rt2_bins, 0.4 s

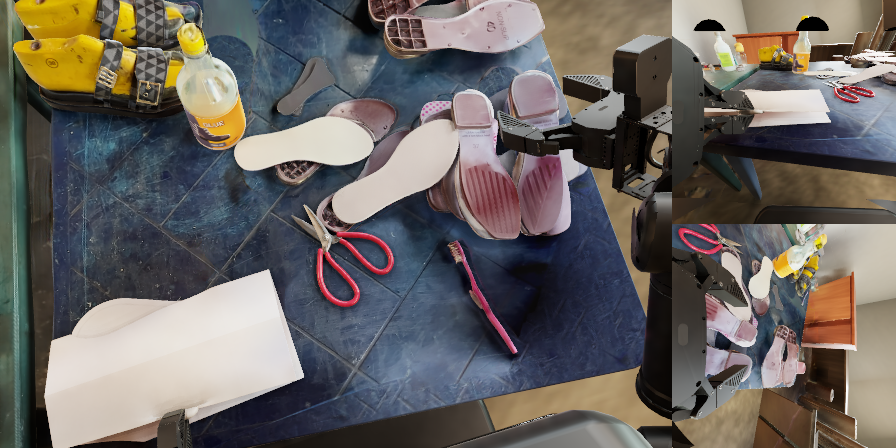R 481 -343 166, 78 21 -59, 25 -97 -2, 108. L 208 235 39, 80 0 -60, -60 1 -80, 9. Camera 156 25 807, 32 -9 -94, -28 -96 0

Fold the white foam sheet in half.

0 128 128 128 128 128 128 0 126 128 121 127 132 128 255
